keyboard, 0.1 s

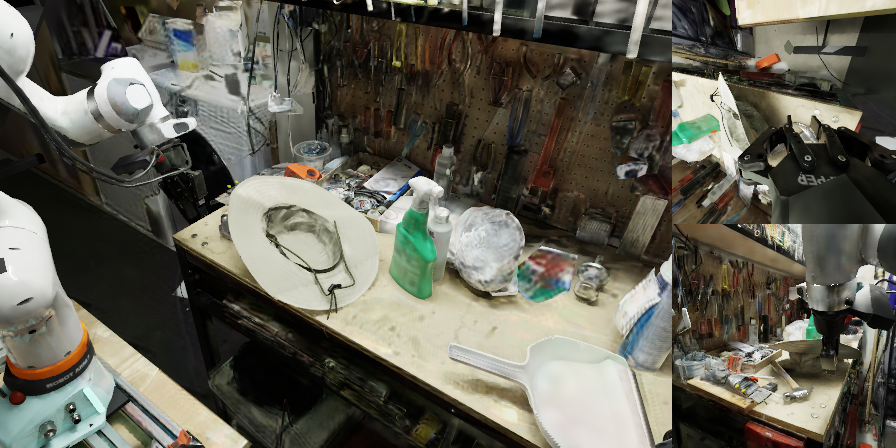R -317 582 875, 36 91 -22, -78 42 47, 39. Camera 693, 0 58 82, 100 0 0

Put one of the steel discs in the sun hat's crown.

> a5 f8 w8 i2 e1 j2
